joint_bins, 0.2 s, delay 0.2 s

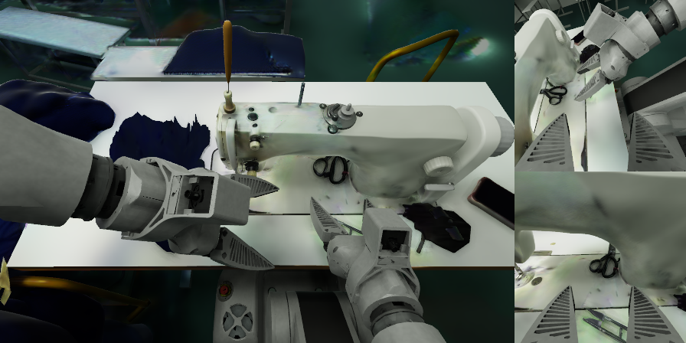R joints -98 -7 -37 -111 21 -31 -47, 510 -21 56, 83 -2 -56, -2 -100 0, 98. L joints 70 69 32 -113 -15 10 -58, 437 128 139, 13 -64 -76, -97 7 -23, 109. Camera 304 145 531, 51 0 -86, 1 -100 0

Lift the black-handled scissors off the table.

130 129 127 132 128 131 127 213 128 128 127 128 128 128 128 233
